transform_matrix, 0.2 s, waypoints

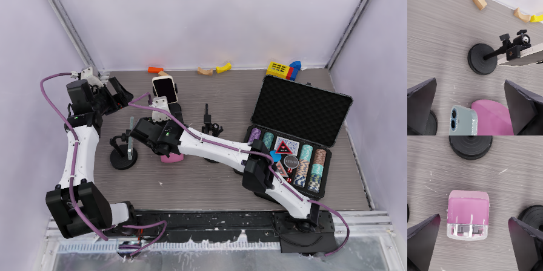R 299 169 175, 81 8 -57, 13 -99 5, 86. L 389 332 250, 88 -12 -47, 9 -91 40, 86. Camera -175 18 965, 50 2 -87, -1 -100 -3
right matrix: 0.565 0.134 0.814 0.299 0.115 -0.990 0.083 0.169 0.817 0.047 -0.574 0.175; gripper: 0.086
left matrix: 0.476 0.088 0.875 0.389 0.390 -0.913 -0.121 0.332 0.788 0.399 -0.468 0.250; gripper: 0.086

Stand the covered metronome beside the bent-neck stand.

right matrix: 0.539 0.196 0.819 0.266 0.042 -0.978 0.206 0.169 0.841 -0.076 -0.535 0.244
left matrix: 0.477 0.088 0.874 0.389 0.390 -0.913 -0.121 0.331 0.787 0.399 -0.470 0.251
